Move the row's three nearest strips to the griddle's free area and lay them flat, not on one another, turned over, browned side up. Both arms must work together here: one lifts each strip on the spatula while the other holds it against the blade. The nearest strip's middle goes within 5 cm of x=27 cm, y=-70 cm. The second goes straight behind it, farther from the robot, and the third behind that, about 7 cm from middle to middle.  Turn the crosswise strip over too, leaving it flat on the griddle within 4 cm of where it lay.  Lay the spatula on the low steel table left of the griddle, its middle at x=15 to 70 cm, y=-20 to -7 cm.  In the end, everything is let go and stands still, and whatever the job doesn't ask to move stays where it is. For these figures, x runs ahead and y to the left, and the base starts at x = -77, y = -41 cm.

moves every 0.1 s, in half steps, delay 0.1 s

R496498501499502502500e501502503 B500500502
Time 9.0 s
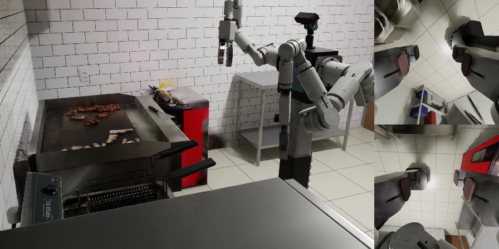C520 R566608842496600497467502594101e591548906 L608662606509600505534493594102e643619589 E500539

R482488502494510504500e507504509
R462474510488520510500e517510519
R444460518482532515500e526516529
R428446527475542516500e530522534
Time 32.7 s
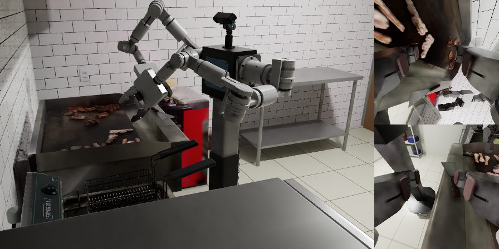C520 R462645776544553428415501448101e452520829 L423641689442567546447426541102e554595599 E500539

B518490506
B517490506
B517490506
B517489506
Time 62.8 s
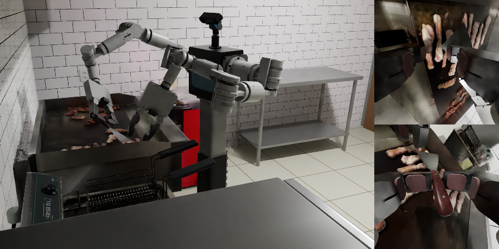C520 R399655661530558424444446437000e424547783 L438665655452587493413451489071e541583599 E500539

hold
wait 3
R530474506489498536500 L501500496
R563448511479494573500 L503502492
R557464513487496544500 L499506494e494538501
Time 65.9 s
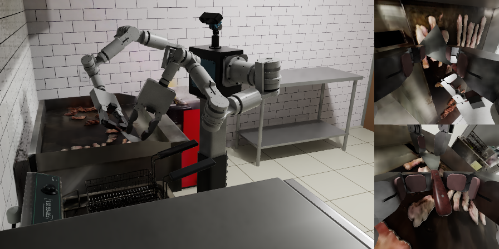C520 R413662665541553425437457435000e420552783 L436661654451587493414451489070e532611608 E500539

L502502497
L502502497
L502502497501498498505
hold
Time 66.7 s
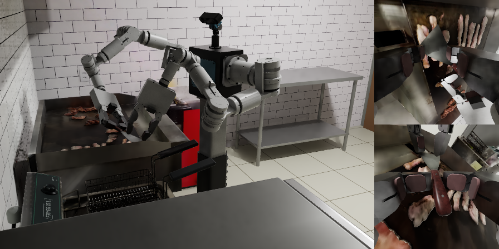C520 R413662665541553425437457436000e420552783 L437661654452587494413452488070e532612609 E500539

hold
hold
hold
hold
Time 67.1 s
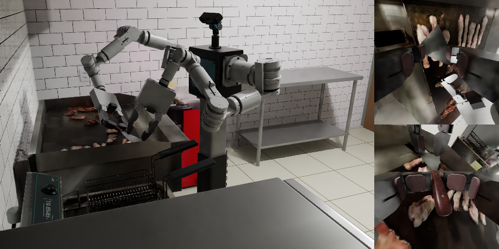C520 R413662665541552425437457436000e420552783 L437661654452588494413452488069e532612609 E500539

hold
hold
hold
hold
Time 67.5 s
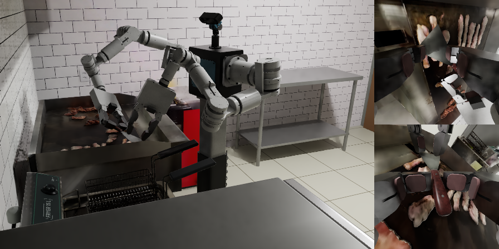C520 R413662665541552425437457436000e420552783 L437661654452588494413452488070e532612609 E500539

hold
hold
hold
hold
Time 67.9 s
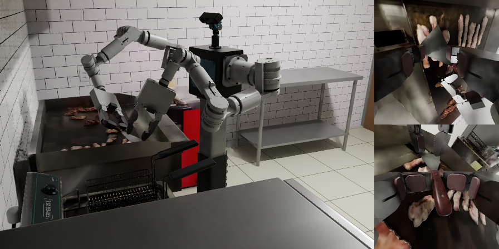C520 R413662665541552425437457436000e420552783 L437661654452588494413452488072e532612609 E500539

hold
hold
hold
hold
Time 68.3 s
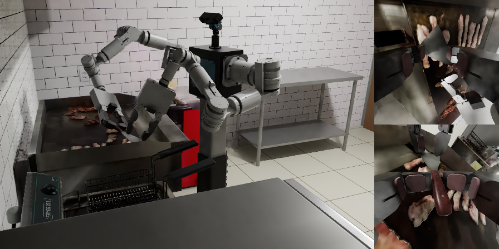C520 R413662665541552425437457436000e420552783 L437661654452588494413452488071e532612609 E500539

hold
hold
hold
hold
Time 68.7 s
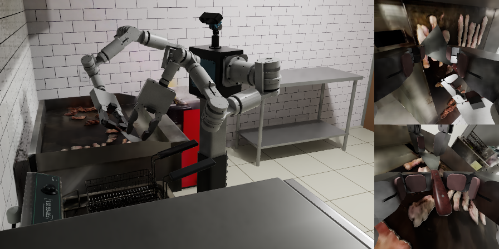C520 R413662665541552425437457436000e420552783 L437661654452588494413452488070e532612609 E500539

hold
hold
hold
hold
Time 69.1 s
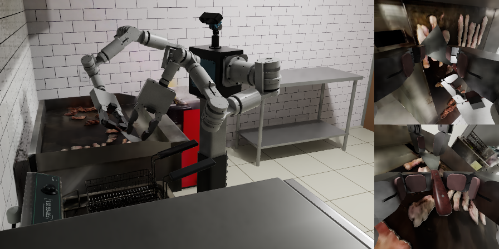C520 R413662665541552425437457436000e420552783 L437661654452588494413452488069e532612609 E500539

hold
hold
hold
hold
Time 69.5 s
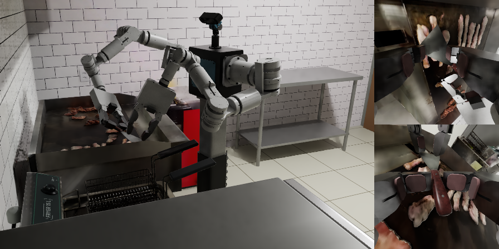C520 R413662665541552425437457436000e420552783 L437661654452588494413452488071e532612609 E500539

hold
hold
hold
hold
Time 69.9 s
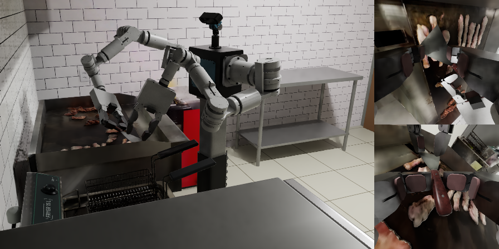C520 R413662665541552425437457436000e420552783 L437661654452588494413452488072e532612609 E500539

hold
hold
hold
hold
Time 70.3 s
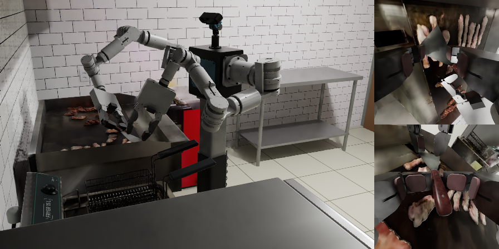C520 R413662665541552425437457436000e420552783 L437661654452588494413452488071e532612609 E500539

hold
hold
hold
hold
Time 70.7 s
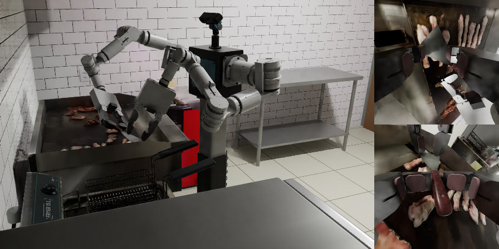C520 R413662665541552425437457436000e420552783 L437661654452588494413452488069e532612609 E500539

hold
hold
hold
hold
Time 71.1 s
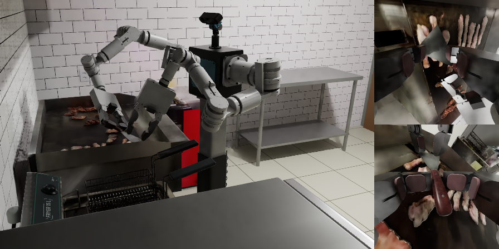C520 R413662665541552425437457436000e420552783 L437661654452588494413452488070e532612609 E500539

hold
hold
L500500500500500500505
hold
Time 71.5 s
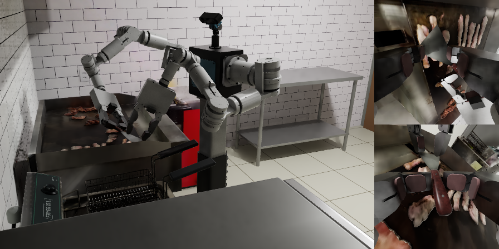C520 R413662665541552425437457436000e420552783 L437661654452588494413452488072e532612609 E500539

hold
R483490493498498511500 L503502499500500500505
R467478485495494518500 L507504497
R460470484493492522500 L514514497
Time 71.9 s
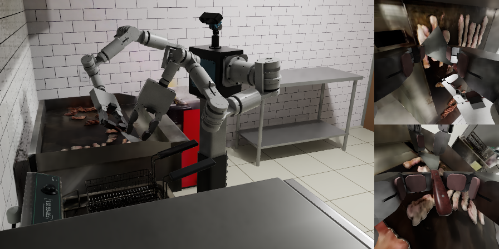C520 R411662665540553425439454435000e420552783 L437662654452588494413452488070e532613609 E500539

R454466486493492524500 L518524498e507550512
R469470489494492523500 L514526500e504558519
R487478491495494518500 L510524507
R495488497497498508500 L503512502
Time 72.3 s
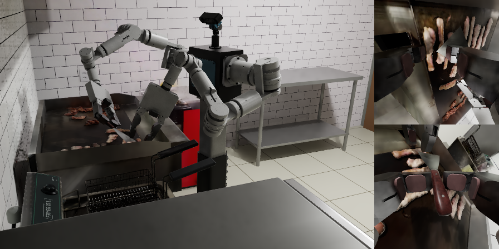C520 R404655662535556425452442435000e422550783 L440666653453588493413452487070e533620611 E500539

Le501512506
Le498508506
hold
hold
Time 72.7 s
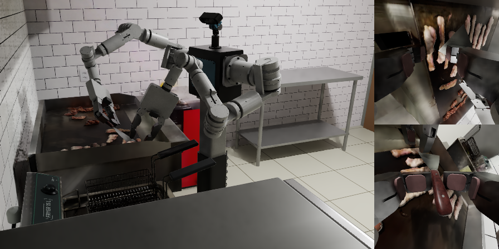C520 R404654662534556424454440435000e423549783 L440667654452588494413452488071e533622612 E500539

hold
hold
hold
hold
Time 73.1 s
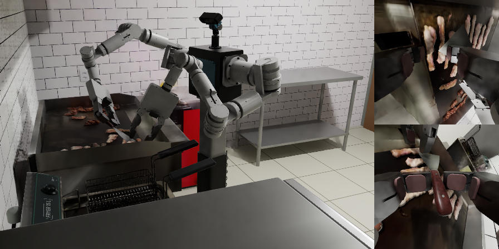C520 R404654662534556424454440435000e423549783 L440667654452588494413452488072e533622612 E500539

hold
hold
hold
hold
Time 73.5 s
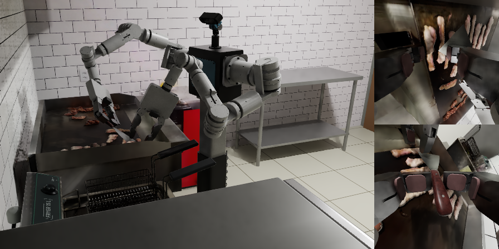C520 R404654662534556424454440435000e423549783 L440667654452588494413452488071e533622612 E500539

hold
hold
hold
hold
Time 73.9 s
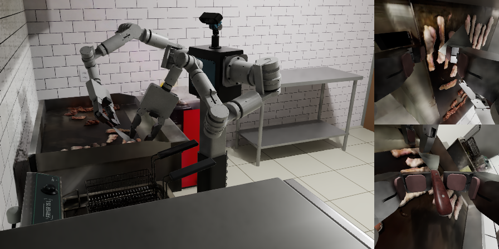C520 R404654662534556424454440435000e423549783 L440667654452588494413452488069e533622612 E500539

hold
hold
hold
hold
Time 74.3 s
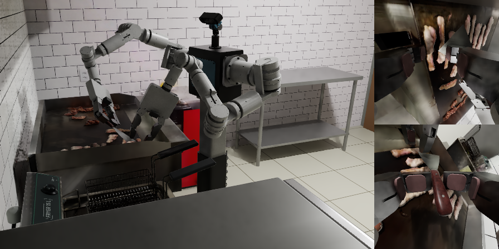C520 R404654662534556424454440435000e423549783 L440667654452588494413452488070e533622612 E500539

hold
hold
L500500500500500500505
hold
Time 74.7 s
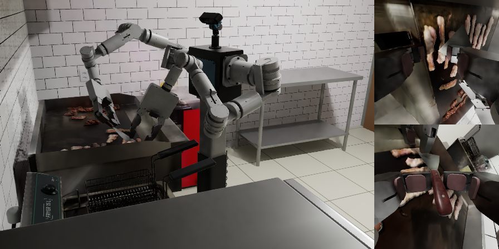C520 R404654662534556424454440435000e423549783 L440667654452588494413452488072e533622612 E500539

hold
hold
hold
hold
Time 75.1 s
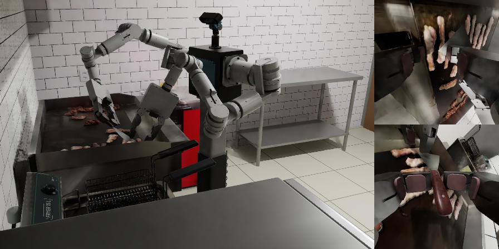C520 R404654662534556424454440435000e423549783 L440667654452588494413452488070e533622612 E500539

hold
hold
hold
hold
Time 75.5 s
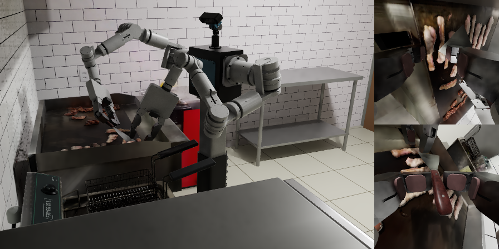C520 R404654662534556424454440435000e423549783 L440667654452588494413452488069e533622612 E500539

hold
hold
hold
hold
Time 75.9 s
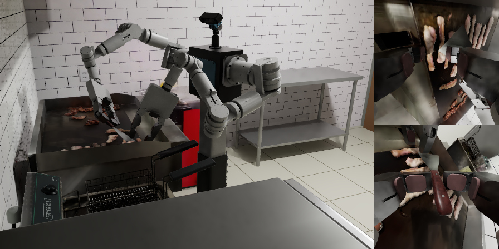C520 R404654662534556424454440435000e423549783 L440667654452588494413452488071e533622612 E500539

hold
hold
hold
hold
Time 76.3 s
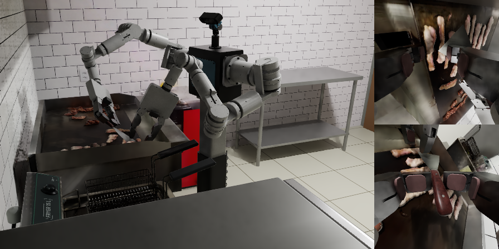C520 R404654662534556424454440435000e423549783 L440667654452588494413452488072e533622612 E500539

hold
hold
hold
hold
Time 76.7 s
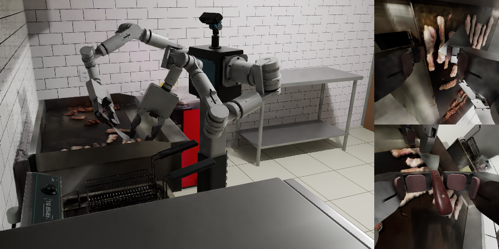C520 R404654662534556424454440435000e423549783 L440667654452588494413452488071e533622612 E500539

hold
hold
hold
hold
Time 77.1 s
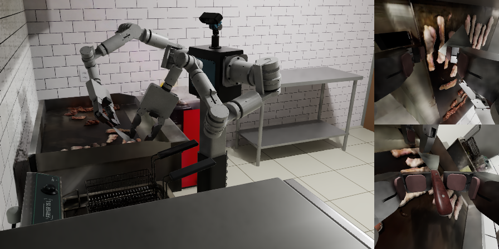C520 R404654662534556424454440435000e423549783 L440667654452588494413452488070e533622612 E500539

hold
hold
hold
hold
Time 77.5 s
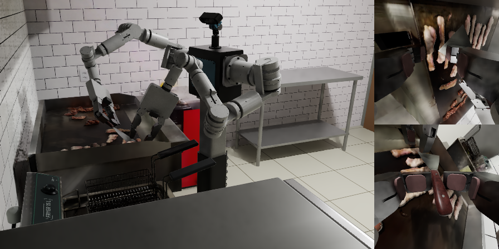C520 R404654662534556424454440435000e423549783 L440667654452588494413452488069e533622612 E500539

hold
hold
hold
hold
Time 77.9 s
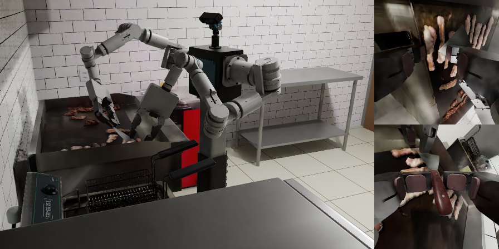C520 R404654662534556424454440435000e423548783 L440667654452588494413452488071e533622612 E500539

R506498502498504511500 L499494502
R513496506497508522500 L496490502499502502500
R515502506498504513500 L494500501e498520513
R511514502 L496510499e498530518
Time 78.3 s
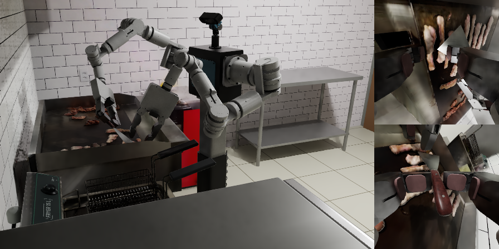C520 R405654662527557423457435437000e427542785 L439666654451587494414451489071e533622612 E500539

R504522501 L498512503
R502520501 L497508501
R502514501 L498506499
R502510501 L498506499e498524518
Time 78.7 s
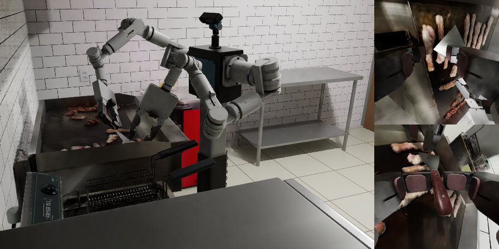C520 R406657663527557423458435437000e427542785 L439667654451587494414451489069e532626614 E500539

R502506501 Le498522518
L501504506
hold
hold
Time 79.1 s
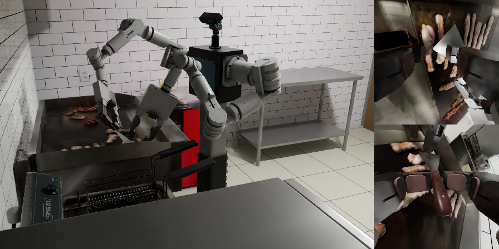C520 R406658662526557422457435437000e427542785 L438668654451587494414451489070e532628616 E500539

hold
hold
hold
hold
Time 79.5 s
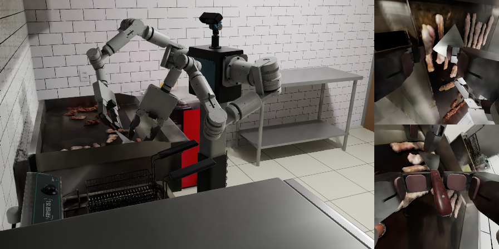C520 R406658662526557422457435437000e427542785 L438668654451587494414451489072e532628616 E500539

hold
hold
hold
hold
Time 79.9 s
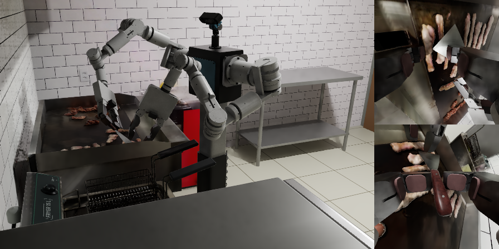C520 R406658662526557422458435437000e427542785 L438668654451587494414451489071e532628616 E500539

hold
hold
hold
hold
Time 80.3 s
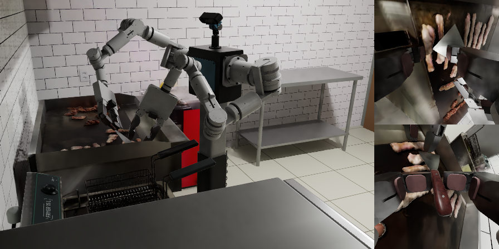C520 R406658662527557422458435437000e427542785 L438668654451587494414451489070e532628616 E500539

hold
hold
hold
hold
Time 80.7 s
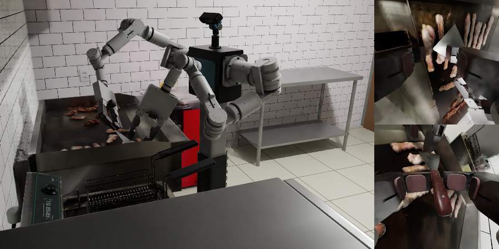C520 R406658662527557422458435437000e427542785 L438668654451587494414451489070e532628616 E500539

hold
hold
hold
hold
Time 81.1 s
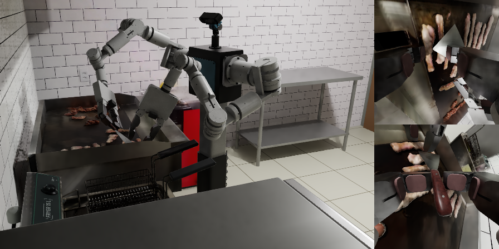C520 R406658662527557422458435437000e427542785 L438668654451587494414451489071e532628616 E500539

hold
hold
hold
hold
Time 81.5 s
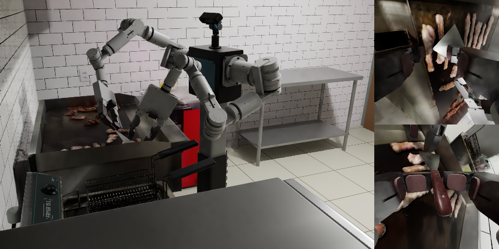C520 R406658662527557422458435437000e427542785 L438668654451587494414451489072e532628616 E500539

hold
hold
hold
hold
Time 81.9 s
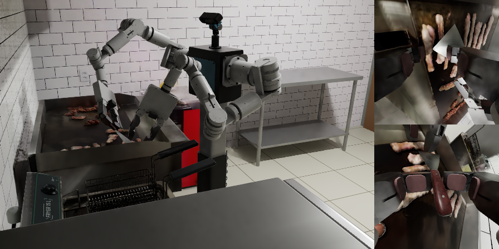C520 R406658662527557422458435437000e427542785 L438668654451587494414451489071e532628616 E500539

hold
hold
hold
hold
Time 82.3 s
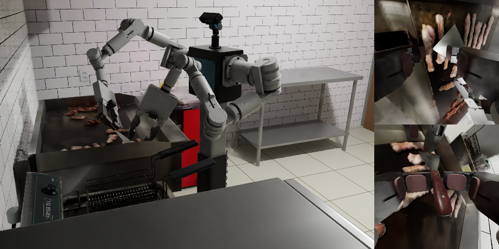C520 R406658662527557422458435437000e427542785 L438668654451587494414451489070e532628616 E500539

hold
hold
hold
hold
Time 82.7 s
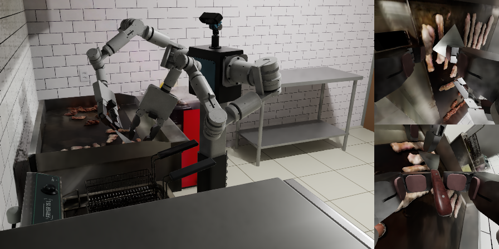C520 R406658662527557422458435437000e427542785 L438668654451587494414451489070e532628616 E500539

hold
hold
hold
hold
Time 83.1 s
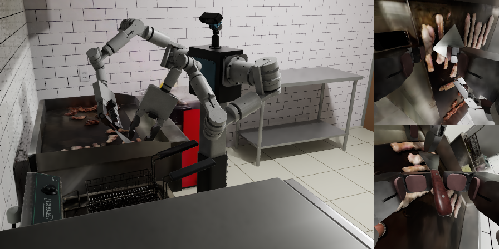C520 R406658662527557422458435437000e427542785 L438668654451587494414451489072e532628616 E500539

hold
hold
hold
hold
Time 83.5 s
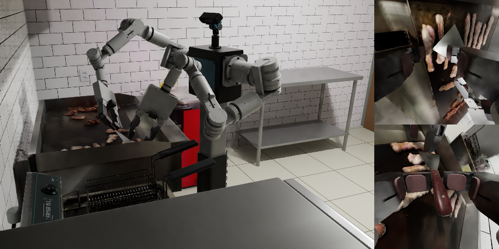C520 R406658662527557422458435437000e427542785 L438668654451587494414451489070e532628616 E500539

hold
hold
hold
hold
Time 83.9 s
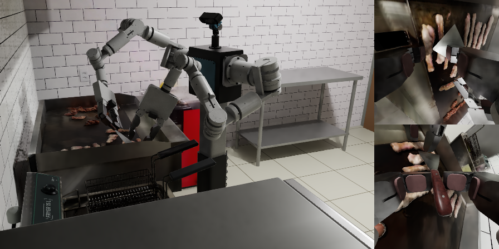C520 R406658662527557422458435437000e427542785 L438668654451587494414451489069e532628616 E500539

hold
hold
hold
hold
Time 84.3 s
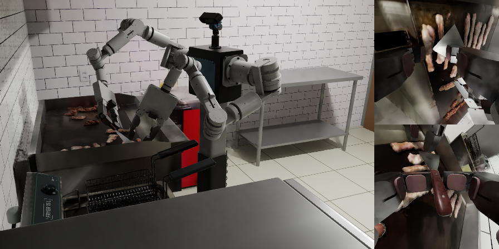C520 R406658662527557422458435437000e426543785 L438668654451587494414451489070e532628616 E500539

R501514503505504486500 L502498501
R498530506510506475500 L501498503503502499500
R503530507507504478500
R508520506503502485500 Le495512514
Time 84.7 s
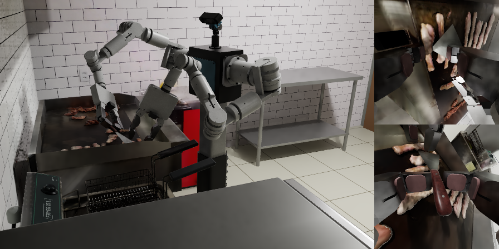C520 R406662663531557424449443436000e424546783 L439668654452587495413451489072e532628616 E500539

R515508506502500494500 Le494516520
R518502505 L501502506
R522498507
R523496506
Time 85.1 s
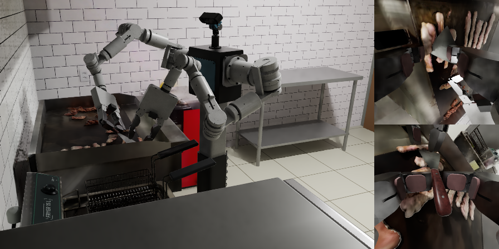C520 R409665665533557425446446436000e423548783 L439668655451587495413451489071e532630618 E500539

R524496507 L499496497
R526498508 L500494500
R523496506 L500490500e491506516
R523496506 L500488500e490504518
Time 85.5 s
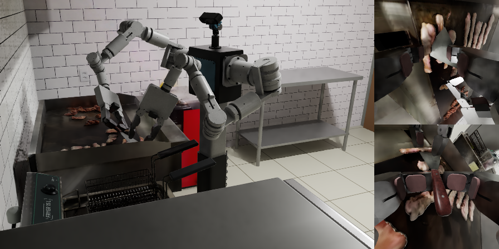C520 R413663666532557424446445436000e425544784 L439667654452587495413451489071e531629618 E500539

R515496503501500496500 L499486502
R504496501503500492500 L498484499500500500505
R494504498506500477500 L496480499
R491514499506500463500 L496476499
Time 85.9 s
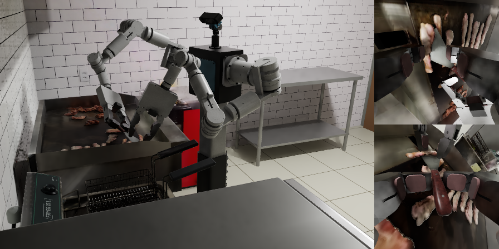C520 R416663667536556425443450435000e425545784 L438664654452587495413451489069e530629620 E500539

R493514500503502478500 L497486501
R496508499 L499494502
L500500500
hold
